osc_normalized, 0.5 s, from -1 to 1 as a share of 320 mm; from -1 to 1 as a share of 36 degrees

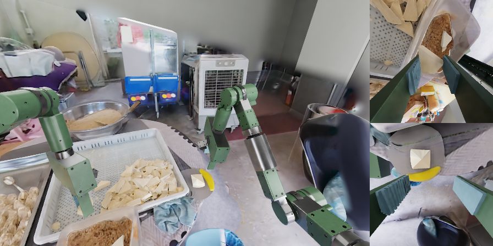R 653 -95 118, 19 9 -98, 97 12 20, 70. L 411 255 159, -21 -14 -97, -58 -78 24, 33. Base. Camera 133 -2 582, 86 1 -51, 2 -100 2

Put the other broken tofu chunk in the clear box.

[0.000, 0.000, 0.000, 0.000, 0.000, 0.000, -0.63, -0.174, -0.054, -0.322, -0.097, 0.041, -0.304, 0.29, 0.000, 0.000, 0.000]
